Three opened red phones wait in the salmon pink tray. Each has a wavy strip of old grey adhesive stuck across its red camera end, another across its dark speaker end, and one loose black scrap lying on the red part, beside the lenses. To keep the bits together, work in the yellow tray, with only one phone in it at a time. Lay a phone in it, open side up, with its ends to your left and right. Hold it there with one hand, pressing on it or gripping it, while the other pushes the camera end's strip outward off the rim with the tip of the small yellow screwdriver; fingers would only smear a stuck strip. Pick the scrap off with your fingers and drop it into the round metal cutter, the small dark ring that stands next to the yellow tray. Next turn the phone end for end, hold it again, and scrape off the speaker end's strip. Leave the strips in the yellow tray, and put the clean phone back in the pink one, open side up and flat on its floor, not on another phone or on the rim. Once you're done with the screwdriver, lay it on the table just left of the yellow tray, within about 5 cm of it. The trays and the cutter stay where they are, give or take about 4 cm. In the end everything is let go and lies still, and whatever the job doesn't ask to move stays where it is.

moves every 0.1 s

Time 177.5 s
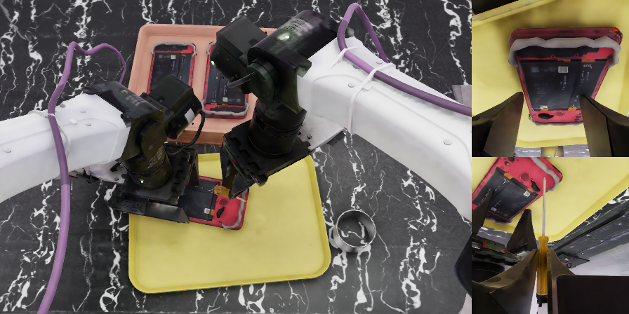C564 R504649312487599494556502417010 L484671311505600497517502598063

L508489511498500495500
L505492509498500496528
L502494504498500497528
L500495501498501499521
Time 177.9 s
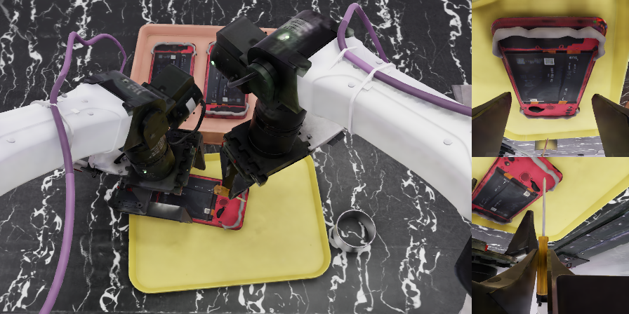C564 R504649312487599494556502417010 L485670313508600496516502599089

L500495500
L500495501
L500495501
L500496502
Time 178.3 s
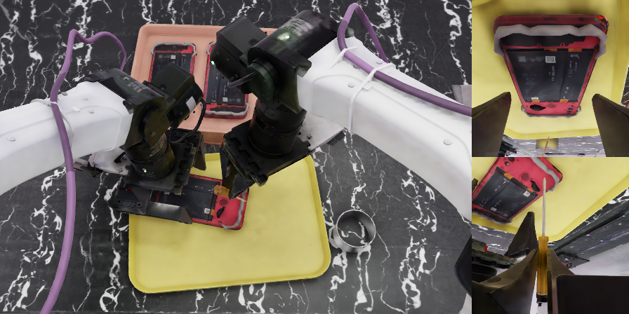C564 R504649312487599494556502417010 L485670313508600495517503598090

L500501502
L500506501
L500510500
L500512500
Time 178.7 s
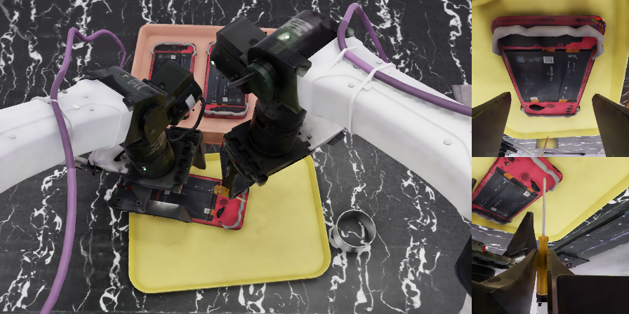C564 R504649312487599494556502417010 L485670313508599494517504598090

L500511499
L499513499
L499515499
L499514498
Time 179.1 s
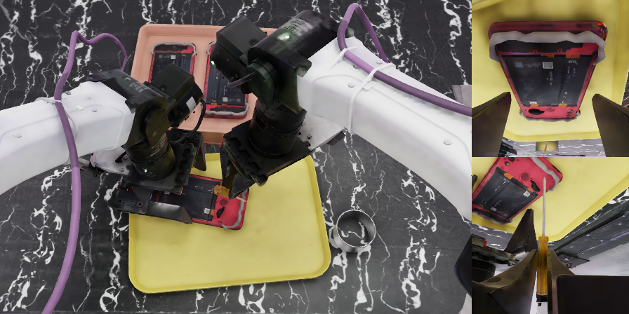C564 R504649312487599494556502417010 L485672313508599494518504598090

L499511499
L499508499
L499507499
L499507498
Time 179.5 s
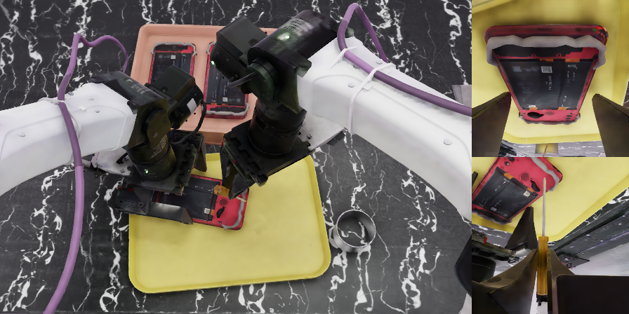C564 R504649312487599494556502417010 L485673313508599494518504598090

L499507498
L499506498
L500503500
L500502500
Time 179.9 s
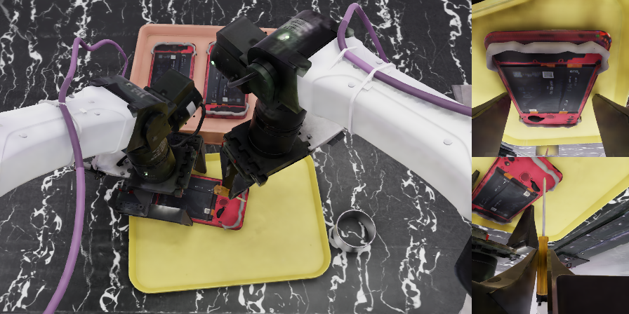C564 R504649312487599494556502417010 L485674313509599495518504598090

L499502499
L499502499
L498502498
L498501498
L498501498
L498501498
L499501498
L498501498
L500500500500499500500
L501498502
L501498502500499499473
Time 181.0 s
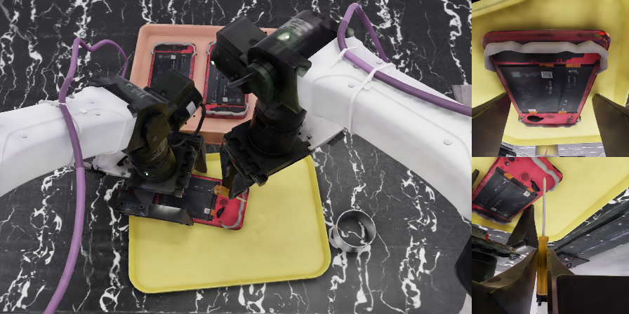C564 R504649312487599494556502417010 L486674313509599495518503598087

L501498502500499499472
L501498502500499499479
L501499502500499500482
L501498502500499500482
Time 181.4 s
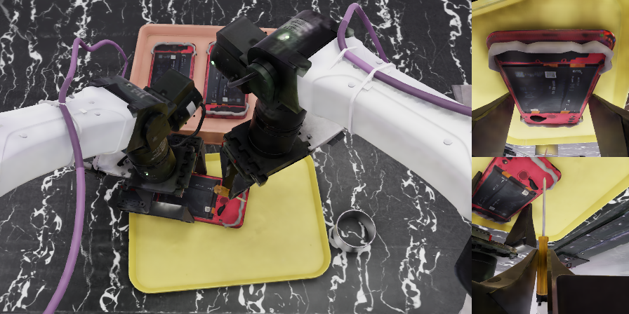C564 R504649312487599494556502417010 L486674313509599495518503598081

L501499502500500500482
L499500500
L498501499
L497503497
L496504496
L496504496
L496504496
L497503495
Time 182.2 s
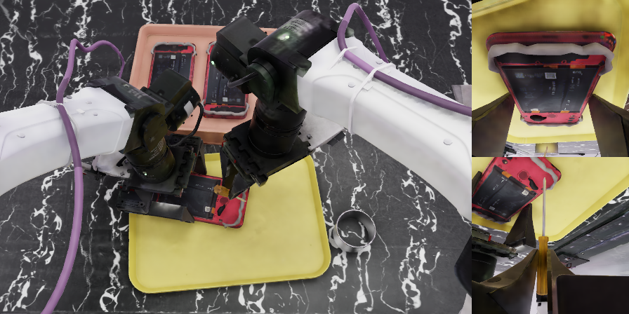C564 R504649312487599494556502417010 L486674313511599495517503598081

L497503495
L496503495
L496503495
L496503495
L496503495
L497503495
L496503495
L496503495
L496503495
L497503495
R493508505 L498502498
R487514508 L500501500500499500490
R486515509 L500500501
R487518508
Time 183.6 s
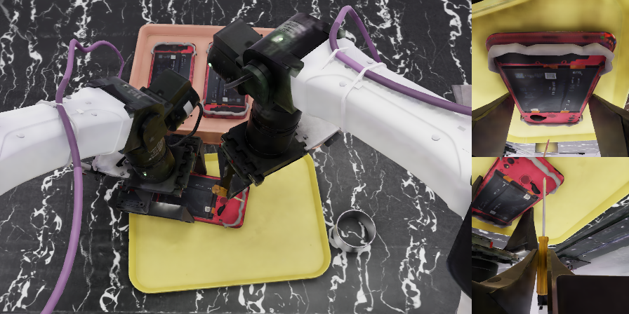C564 R504651312488599493556501417010 L486674313511599495517503598081

R489516506
R490512505
R491512503
R494513500
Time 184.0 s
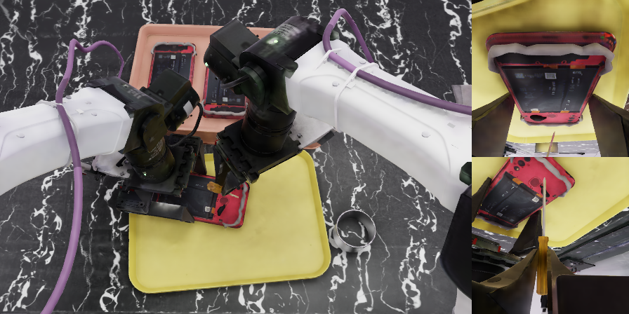C564 R502653314486599495556504417010 L486674313511599495517503598081

R497512498
R500512497
R503510497
R505509497
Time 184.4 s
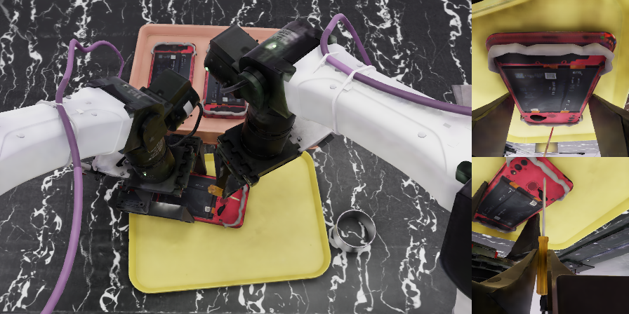C564 R502655314487599494556503417010 L486674313512599495517503598081

R507506498
R508504499
R508501498
R509500497
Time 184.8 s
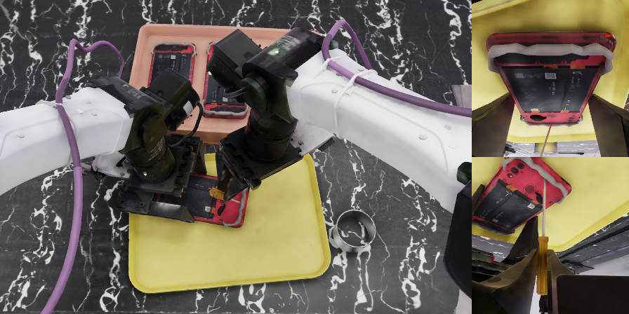C564 R502657313486599494556503417010 L486674313512599495517503599081

R510501497
R509501497
R509501497
R508501497
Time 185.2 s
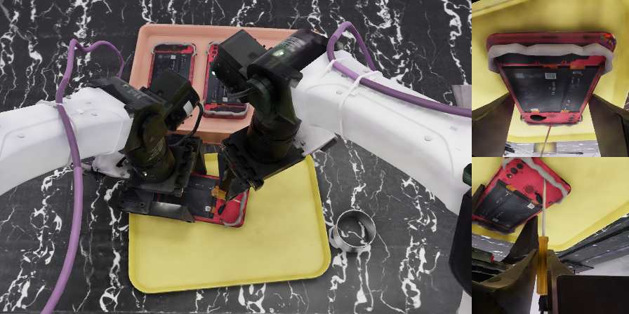C564 R503657314484599495556504417010 L486674314512599495516503599081

R508501497
R508501497499500497490
R508501497
R508501497
R507501497
R506501498
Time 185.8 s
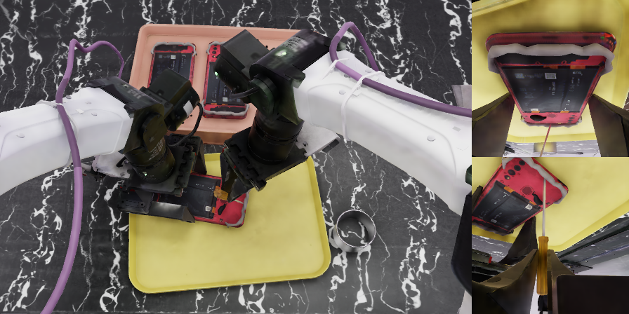C564 R504657313485599494556504417010 L486674314512599495516503599081

R505500498
R503500499
hold
R498499501
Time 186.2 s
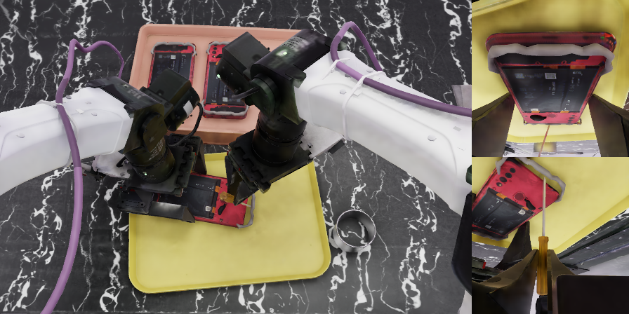C564 R506657312488599493556501417010 L486674314512599495516503599081

R496499502
R494498503
R495498503
R495499503
R495498503
R496497504
R497495504
R497495504
R497496504
R496497504
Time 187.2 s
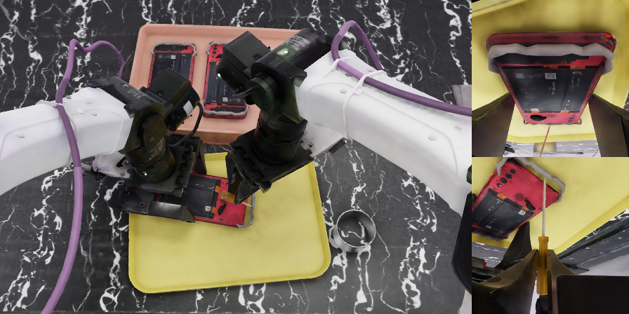C564 R506657312489599493556501417010 L486674314512599495516503599081

R495499504
R496499504
R497500503
R497500503
R497500503
R497500503
R497500503
R497500503
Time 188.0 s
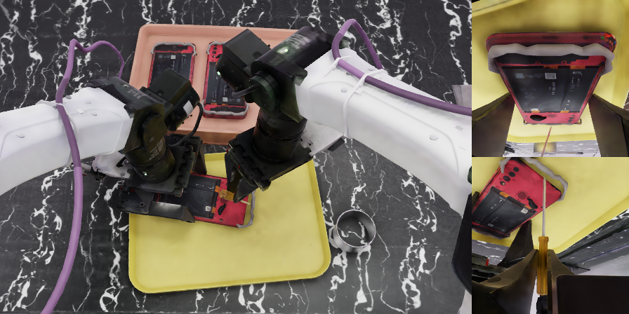C564 R506656313488599494556502417010 L486674314512599495516503599081

R498501502
R499502501
R500503500
R500503500
R500503500
